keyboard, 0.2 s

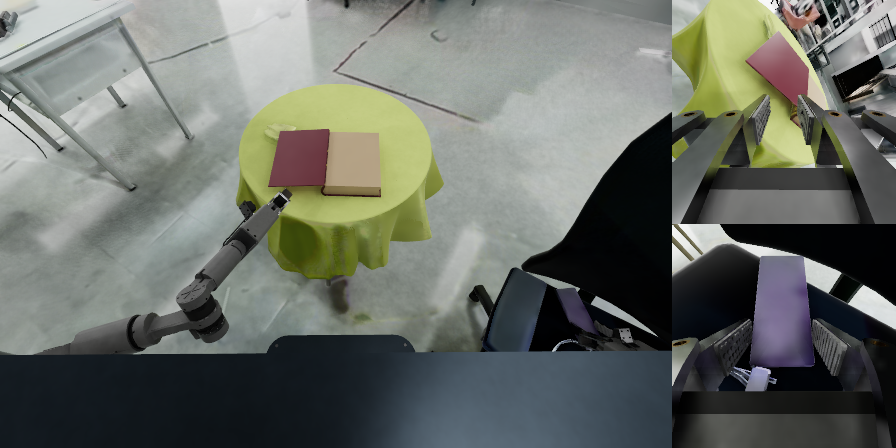R 713 887 182, -4 74 67, 100 0 7, 63. L -142 571 418, 26 42 87, 65 -74 16, 30. Base. Camera 656, -1 85 52, 100 2 0

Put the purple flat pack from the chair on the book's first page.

R> a6 r13 s2 x41 L> z2 B 0 0 0.1
